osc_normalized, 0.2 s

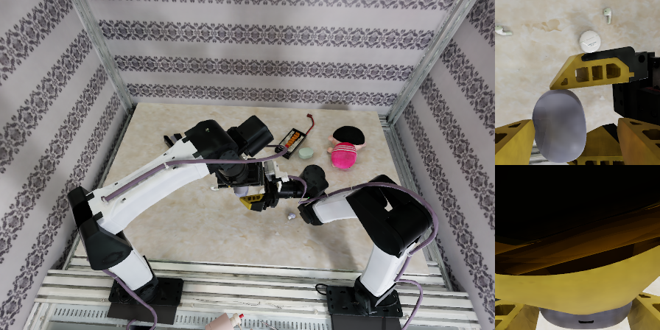R 236 43 213, -11 99 10, 99 11 1, 58. L 238 41 252, 31 -17 -94, 3 -98 18, 56. Camera -122 17 837, 57 2 -82, 5 -100 1

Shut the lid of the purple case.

[0.000, 0.000, 0.000, 0.000, 0.000, 0.000, -0.10, -0.004, -0.001, 0.001, 0.007, 0.004, 0.004, -0.21]
